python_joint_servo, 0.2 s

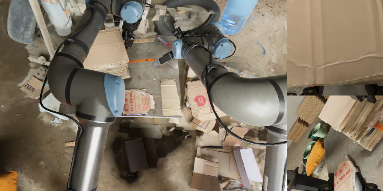R joints -76 -133 -75 -81 152 -55, 648 -41 150, -33 83 -45, 67 -13 -73, 35. L joints -99 -148 -34 -97 105 -117, 793 126 121, -10 31 -95, 96 29 0, 66. Camera 35 -30 923, 50 3 -87, 8 -100 1
right.servo_j([-1.325, -2.313, -1.307, -1.412, 2.644, -0.967])
right.gripper.move(0.035)
left.servo_j([-1.720, -2.576, -0.592, -1.695, 1.840, -2.041])
left.gripper.move(0.066)

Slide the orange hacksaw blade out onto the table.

right.servo_j([-1.304, -2.371, -1.198, -1.303, 2.489, -1.202])
right.gripper.move(0.036)
left.gripper.move(0.067)
